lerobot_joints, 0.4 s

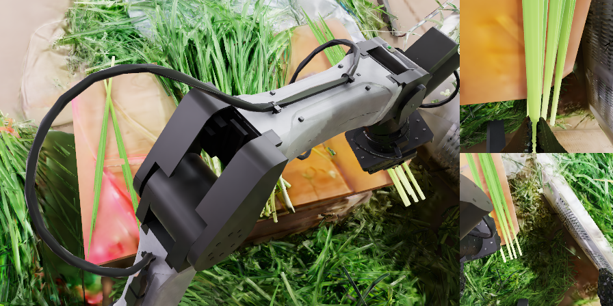R joints -12 76 99 -85 -6 -13, 270 -248 309, 46 2 -89, 3 -100 0, 94. L joints -48 123 98 -52 10 -71, 287 -156 57, 1 -28 -96, 35 -90 27, 5. Camera -7 16 688, 43 12 -89, 5 -99 -10
{"right_j1.pos": -12.5, "right_j2.pos": 76.4, "right_j3.pos": 98.6, "right_j4.pos": -85.3, "right_j5.pos": -6.1, "right_j6.pos": -12.7, "right_grip.pos": 100, "left_j1.pos": -48.3, "left_j2.pos": 122.9, "left_j3.pos": 97.6, "left_j4.pos": -51.6, "left_j5.pos": 10.3, "left_j6.pos": -70.6, "left_grip.pos": 5}

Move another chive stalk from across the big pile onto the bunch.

{"right_j1.pos": -12.5, "right_j2.pos": 76.4, "right_j3.pos": 98.6, "right_j4.pos": -85.3, "right_j5.pos": -6.1, "right_j6.pos": -12.7, "right_grip.pos": 100, "left_j1.pos": -48.5, "left_j2.pos": 125.5, "left_j3.pos": 95.7, "left_j4.pos": -48.4, "left_j5.pos": 10.1, "left_j6.pos": -70.5, "left_grip.pos": 3}
